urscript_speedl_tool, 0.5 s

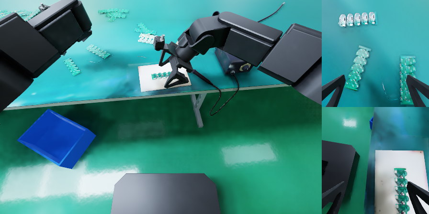R 13 376 349, -59 80 -11, -18 0 98, 100. L -356 376 501, -42 87 27, 54 0 84, 99. Base. Camera 460, 0 87 50, 100 0 0

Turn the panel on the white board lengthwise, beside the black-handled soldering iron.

speedl(in_tool([0.000, 0.000, 0.000, 0.00, 0.00, 0.00]), a=5) # right
rq_move(2) # right
speedl(in_tool([0.000, 0.000, 0.000, 0.00, 0.00, 0.00]), a=5) # left
rq_move(2) # left
set_base([0.049, -0.013, -0.014])
